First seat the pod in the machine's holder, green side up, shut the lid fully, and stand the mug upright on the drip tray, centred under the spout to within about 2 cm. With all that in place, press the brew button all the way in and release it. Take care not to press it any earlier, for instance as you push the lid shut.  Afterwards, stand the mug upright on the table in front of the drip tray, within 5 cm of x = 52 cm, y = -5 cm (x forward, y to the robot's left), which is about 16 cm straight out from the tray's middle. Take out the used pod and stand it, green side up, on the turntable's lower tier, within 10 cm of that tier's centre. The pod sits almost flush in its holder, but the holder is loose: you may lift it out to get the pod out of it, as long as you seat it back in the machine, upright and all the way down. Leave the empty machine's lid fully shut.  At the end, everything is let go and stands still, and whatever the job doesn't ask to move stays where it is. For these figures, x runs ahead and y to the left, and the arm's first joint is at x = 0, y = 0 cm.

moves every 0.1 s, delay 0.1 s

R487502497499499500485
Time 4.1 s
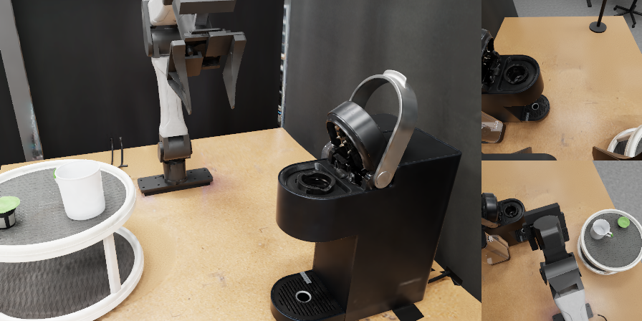C527 R487565428528561426406501465075

R473504494497498501485
R461507491496498500500
R459511492497496500505
R464511492497493499500
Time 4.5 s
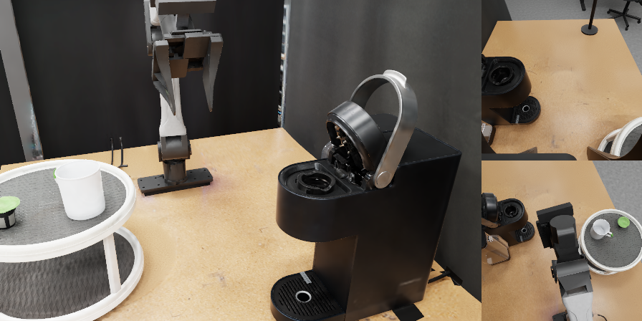C527 R477566425526558423405500468060

R466512491497491499500
R467512491496490499500
R467512491496490499500
R468511491496490498500
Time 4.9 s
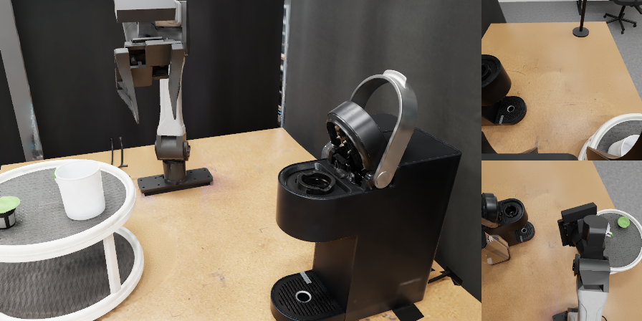C527 R462568422528555421406500467060

R467512489496490498500
R467515487497490498500
R466518487498490497500
R465518487499490497500
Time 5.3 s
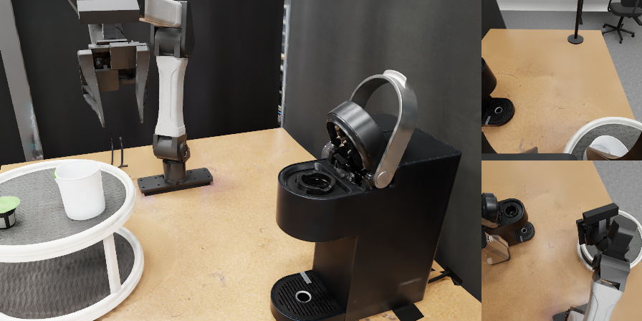C527 R449569419531550419407499464060

R465514488498491497500
R465510488496491498500
R466508490496491497500
R465508491496491497500
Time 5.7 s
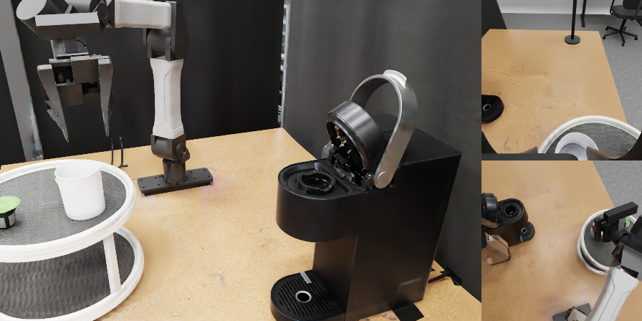C527 R435573414535548419408500460060

R464511491497492496500
R465515492498492496500
R466516493498493495500
R467518494498493495500
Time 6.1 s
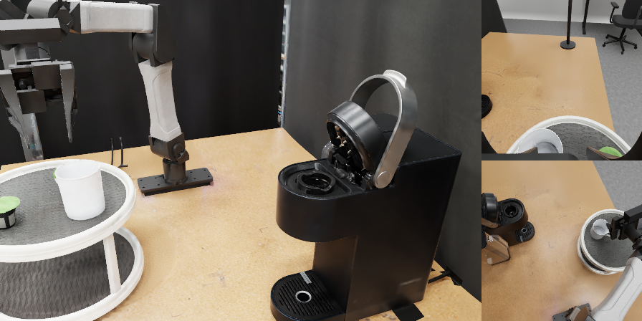C527 R421575410539544419410498456060

R467521495498493495500
R469521495498493495500
R480518497499494495500
R486518499499495495500
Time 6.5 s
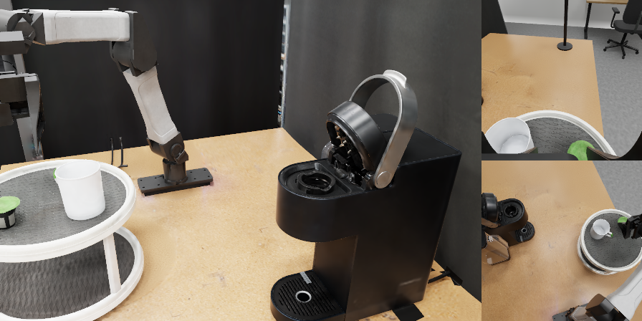C527 R408579407542540419412498453060

R491517500499495495500
R489516499499496496500
R488517499500497496500
R490517500501498495500
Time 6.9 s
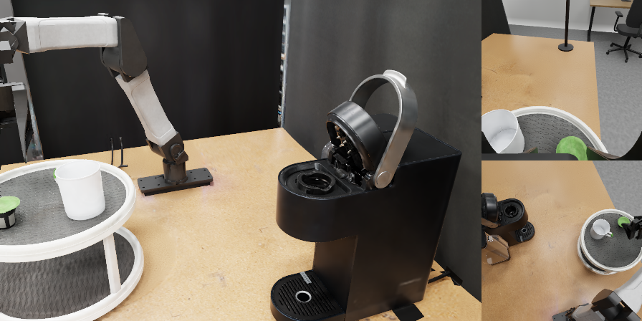C527 R403582406545538419413498450060

R493515500501498495500
R494514500501498495500
R494513500501498496500
R493514501501499496500
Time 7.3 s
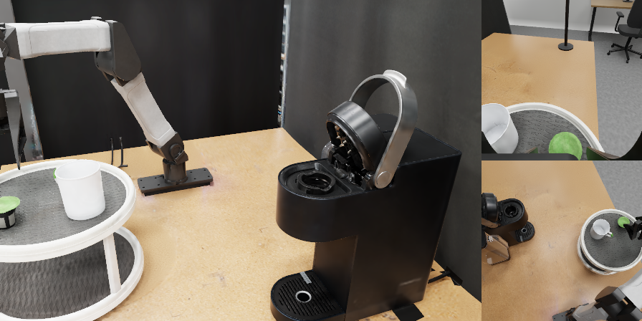C527 R401585405547537420414498449060

R493514501501499495500
R495512502501499495500
R497511501501499495500
R500510502502499495500
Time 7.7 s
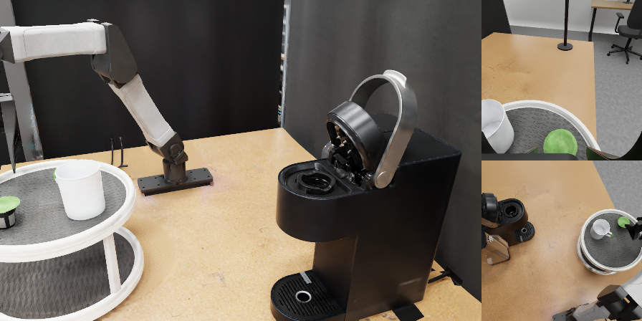C527 R399586405547537420414498449060

R500508501502499496500
R500508501502500496500
R500509501502500496500
R500510502502500496500
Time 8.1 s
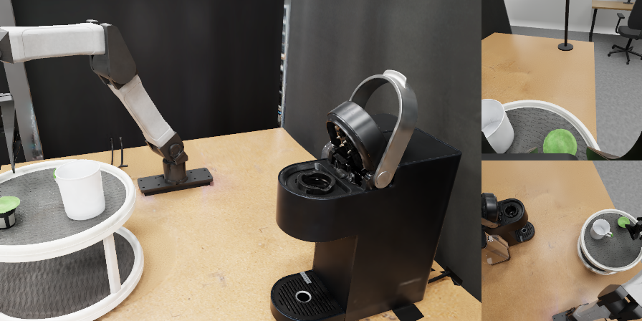C527 R399586405548536420414498448060

R500509502502500496500
R500508502502500497500
R501505501
R502502501
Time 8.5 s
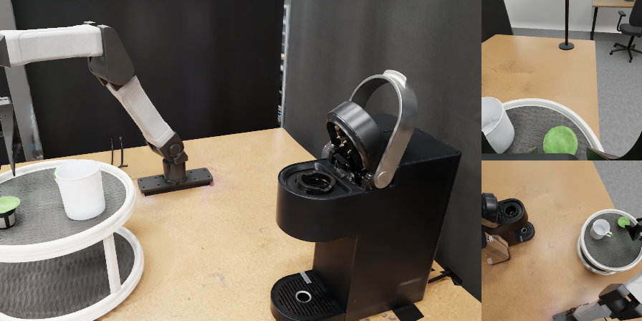C527 R398588406549536420414501448060

hold
hold
R500497500
R500497499
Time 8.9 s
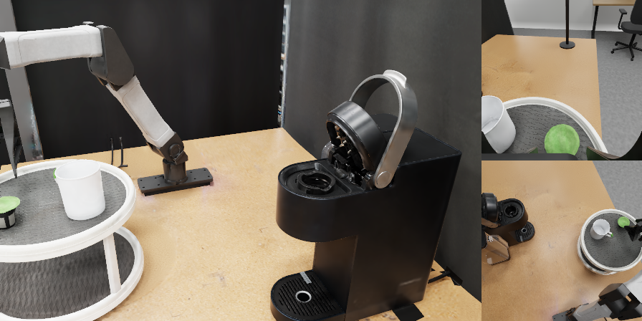C527 R399589406549536421414502448060

R500497499
R500497499
R500497499
R500497500
R500497500
R500497499
R500497499
R500497499
R500497500
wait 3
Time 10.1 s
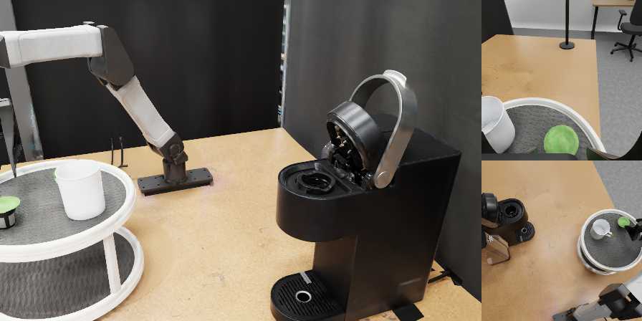C527 R399589406549536421414502448060

hold
R504506495
R507512489
R506512490
R508511488
R506507488
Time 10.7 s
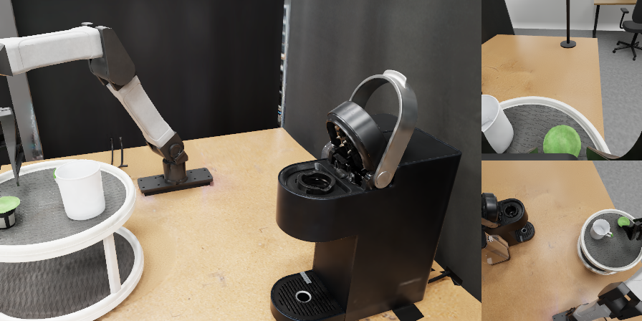C527 R400593404550536421415504448060

R504508489
R502505492499502502500
R501504494499502503500
R501503495499502503500
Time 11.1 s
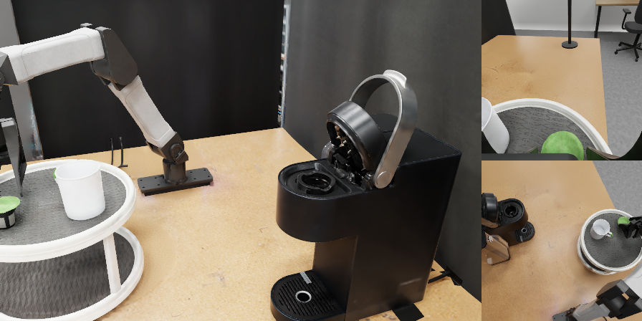C527 R402596401551535421415504447060

R502502496500502503500
R502504495500502503500
R502505496500502503500
R502507496500502503500
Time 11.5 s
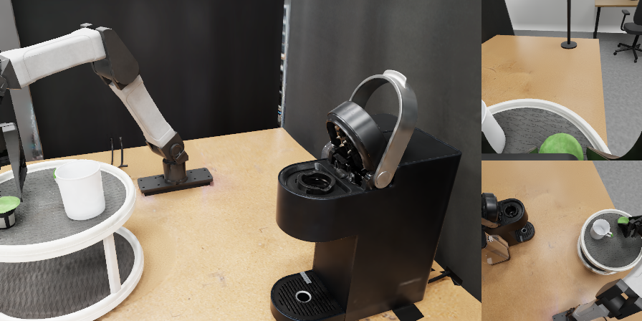C527 R402598399550535421415503447060

R501504497501502502500
R500501498500502503500
R500499499500501503500
hold
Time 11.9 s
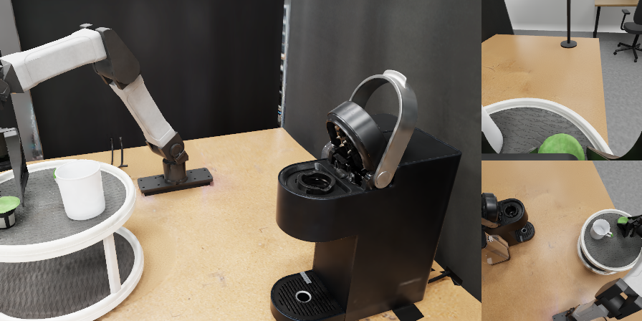C527 R403599399550535421415503447060

hold
hold
R501499501501501502495
R501499501500501501495
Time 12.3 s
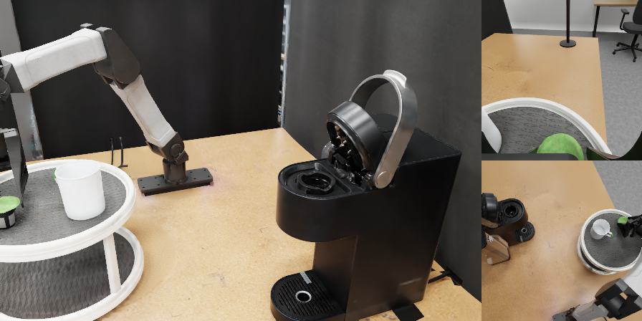C527 R403599398550535421415502448059

R500499500500501501489
R500501500501501500489
R499501499501500500489
R500501500500500499489
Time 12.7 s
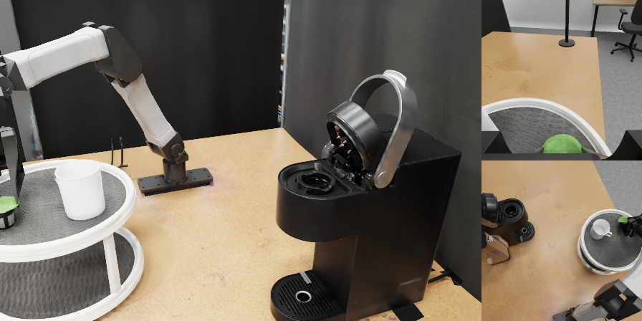C527 R403598399548536420414501448044

R500501500500500499495
R500501500500500499489
R500501500500500500495
R500501500500500500495
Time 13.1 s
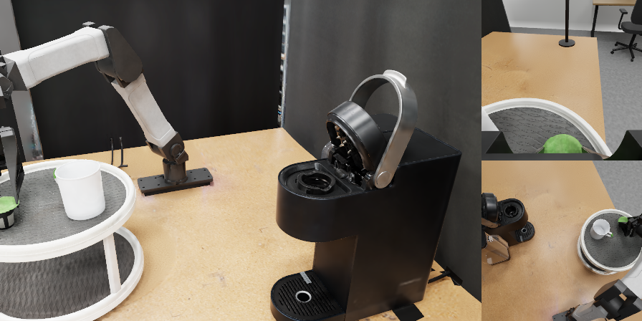C527 R403598399548536420414501448043

R500501500500500500495
R500501500500500500505
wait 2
R501488499
R502474499
R515468492500498500500
R526468486500496499500
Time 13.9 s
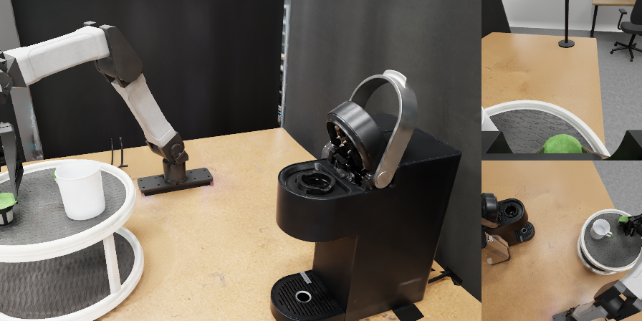C527 R403595398548536420414500449043

R533482486502495497500
R538486488504495497500
R537484490503495498500
R537481491502495499500
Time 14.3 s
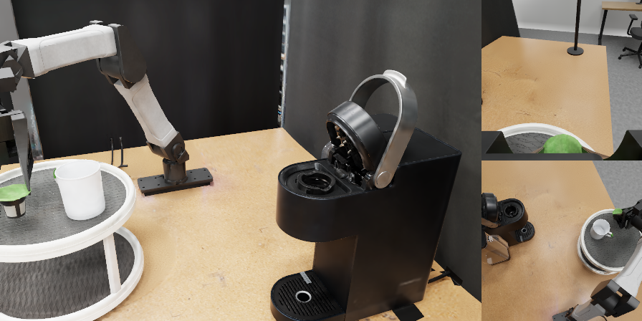C527 R415589392554536424418501442043

R539478494500495500500
R541477497500495500500
R542476499500495500500
R542478501500494500500
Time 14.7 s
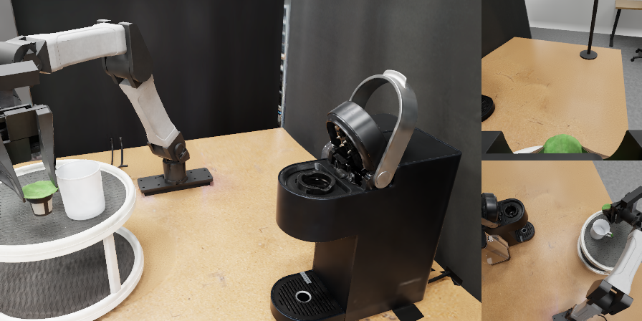C527 R427585390559536428422501437043

R542482503500494499500
R541485504501494499500
R542486507501495499500
R543487507501494500500
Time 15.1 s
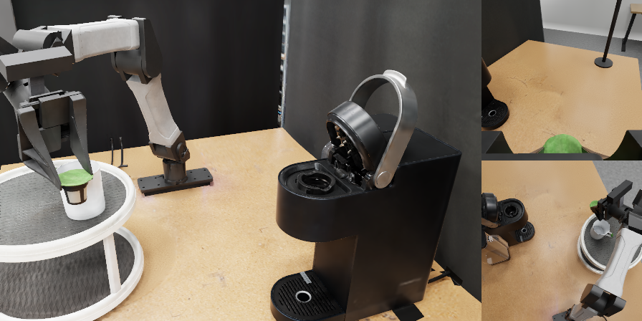C527 R443579390565536433428501430043

R542488508501494500500
R542488507500494500500
R541490508500495500500
R540490508500495500500
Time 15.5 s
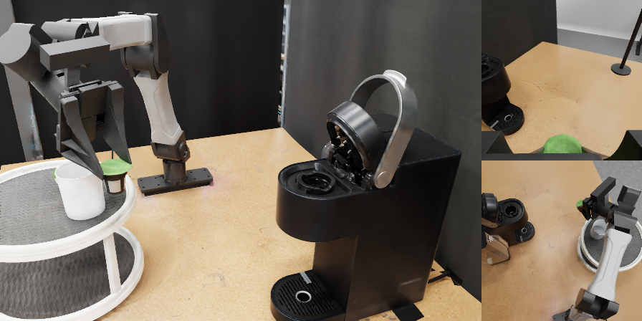C527 R456576392570536438433501425043

R541489506499495500500
R541488505499495500500
R540490506500496500500
R540490505500496500500
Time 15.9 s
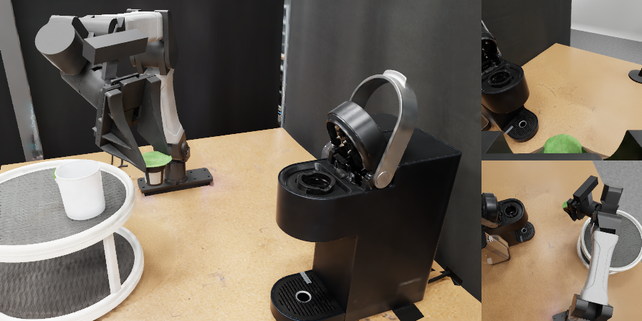C527 R472574395575537445440502420043

R540491505500496500500
R540490505499496500500
R540491505499496500500
R540491505499496500500
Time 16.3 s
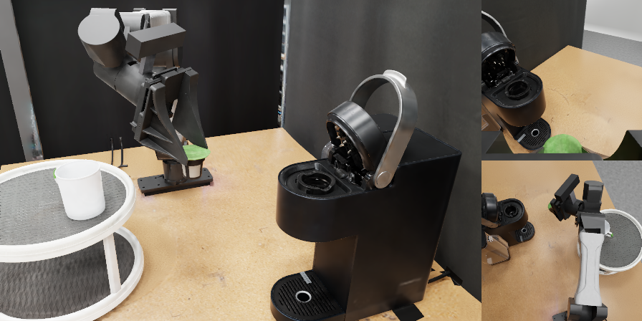C527 R485572397578537449445502416043

R540490504499496500500
R540490503499496499500
R540488502499496499500
R537487500498496499500
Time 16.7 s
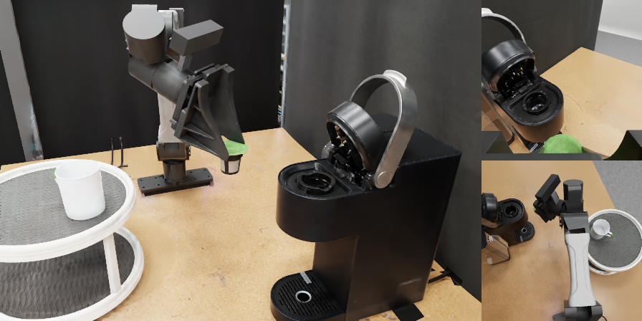C527 R501571400582538456452503412043

R526488497498497500500
R521494495499498500500
R518501493501499500500
R518505494502499500500
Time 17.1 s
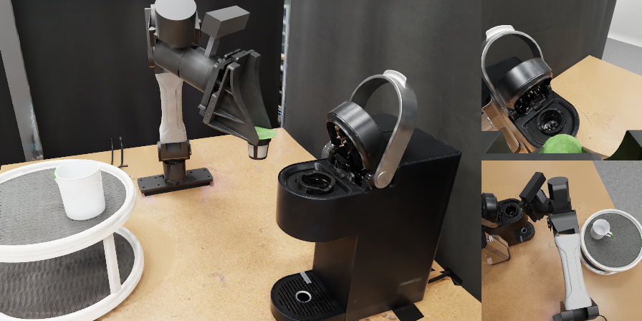C527 R509566402583536458455500411043

R518504495
R515502494501498500500
R512500493
R510500493
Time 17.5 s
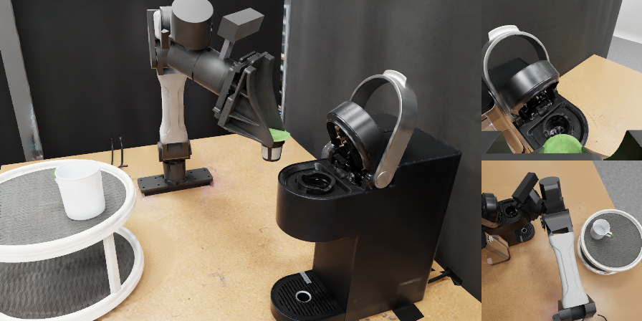C527 R514567402584536460457501410043

R510502495501499500500
R511503495
R510502495
R507503495
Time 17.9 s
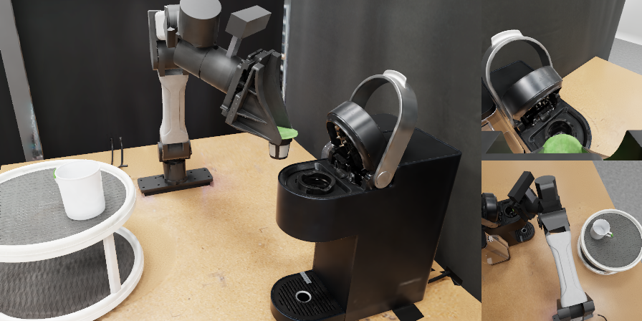C527 R517566403585536461458501409043

R504503494
R502503493
R502502493
R502502493
R502502493
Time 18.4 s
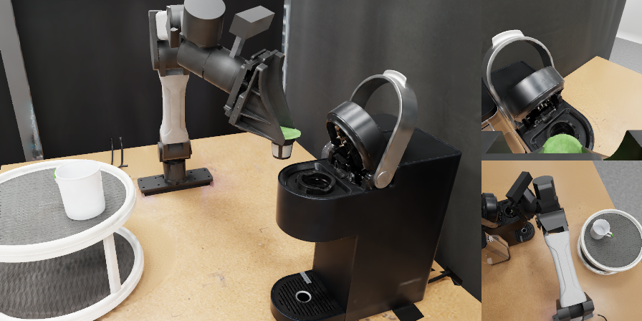C527 R518567403585537461458501409043

R502503495
R501503497
hold
hold
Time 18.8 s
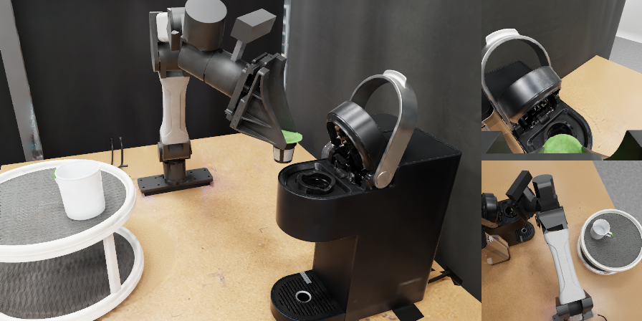C527 R518568401585537462458502409043

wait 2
R508499497
R516499495
R523500493
R525502493
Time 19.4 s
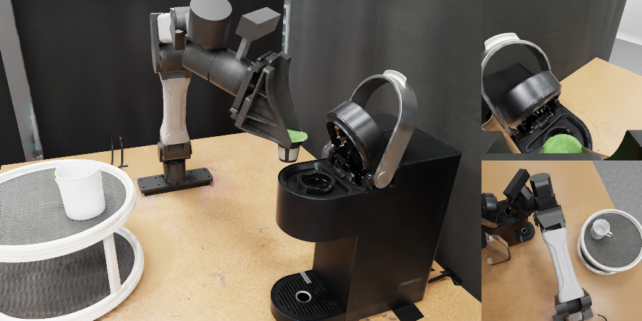C527 R523567400585536462459501409043

R522503492
R520503491
R513508493
R508512495
